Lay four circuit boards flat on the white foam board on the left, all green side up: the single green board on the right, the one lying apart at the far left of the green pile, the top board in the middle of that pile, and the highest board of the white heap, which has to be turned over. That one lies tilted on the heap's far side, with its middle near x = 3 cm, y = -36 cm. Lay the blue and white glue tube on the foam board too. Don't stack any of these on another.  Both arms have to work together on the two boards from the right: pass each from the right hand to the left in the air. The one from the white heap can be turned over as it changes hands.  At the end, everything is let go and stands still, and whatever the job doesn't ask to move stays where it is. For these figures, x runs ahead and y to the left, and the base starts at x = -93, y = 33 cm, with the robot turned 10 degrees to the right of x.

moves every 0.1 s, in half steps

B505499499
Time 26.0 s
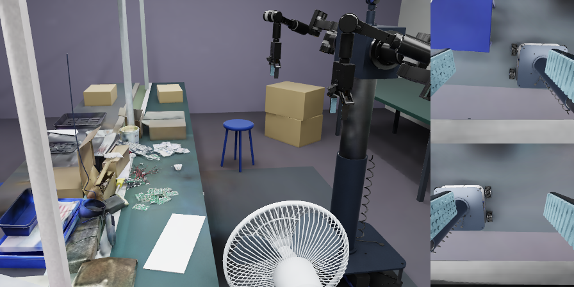C520 R588607822500600500490500600085 L617606604500600500484500599086 E500543

R496496501 B510499500
R496496501 B515498500
B518498500
B519497500
B519497500
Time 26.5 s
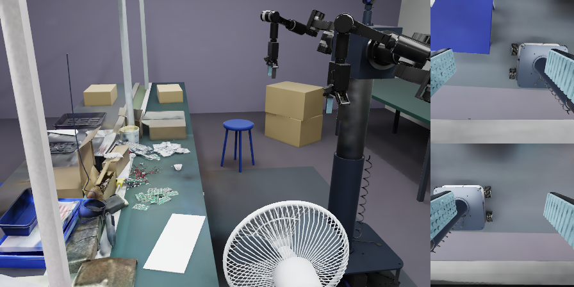C520 R583607821500600500490500599085 L612606604500600500484500599086 E500543

B519497500
B519497500
B519497500
B519497500
B518497500
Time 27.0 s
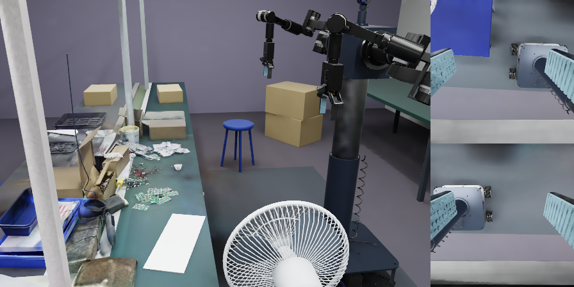C520 R577607821500600500490500599085 L606606604500600500484500599086 E500543

B518497500
B518497500
B519497500
B519497500
B519496500
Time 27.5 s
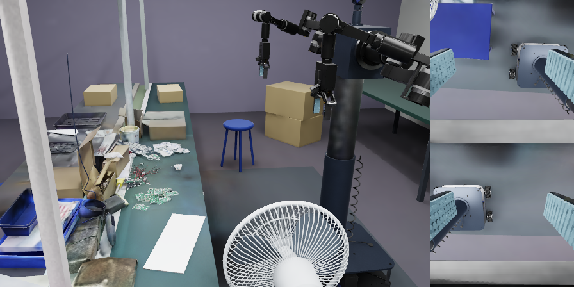C520 R571607821500600500490500599085 L600606604500600500484500599086 E500543

B519496500
B519496500
B519497500
B519497500
B519497500
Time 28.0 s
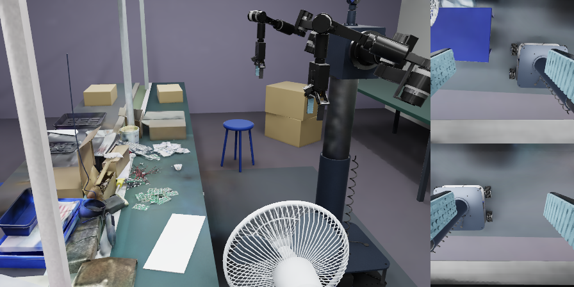C520 R564607821500600500490500599085 L593606604500600500484500599086 E500543

B519497500
B519497500
B519497500
B519497500
B519497500
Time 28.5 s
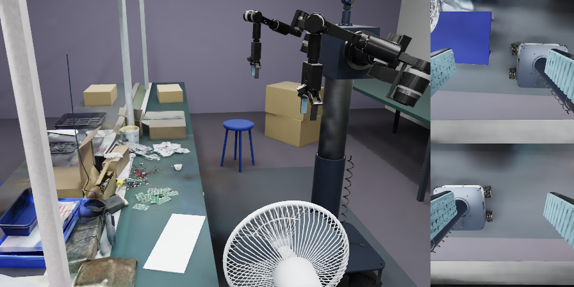C520 R558607821500600500490500599085 L587606603500600500484500599086 E500543

B519497500
B519497500
B519497500
B519496500
B519496500
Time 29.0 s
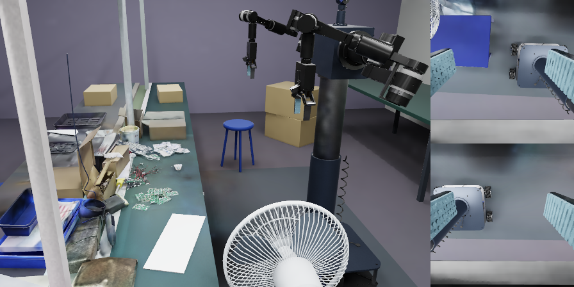C520 R552607820500600500490500599085 L581606603500600500484500599086 E500543

B519496500
B519497500
B519497500
B519497500
B519497500
